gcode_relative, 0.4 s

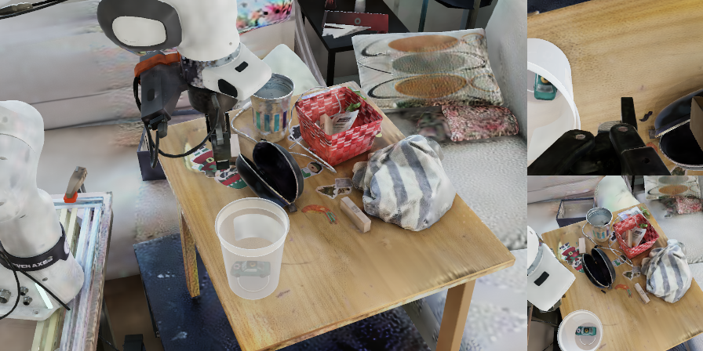R 371 -79 193, 3 9 -100, -6 99 8, 39. Camera 376 -894 867, 6 74 -66, 100 -9 -1

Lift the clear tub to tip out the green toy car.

G91 G1 X26.0 Y-73.4 Z-10.8 A-1.9 B-1.7 C6.7 S39.8
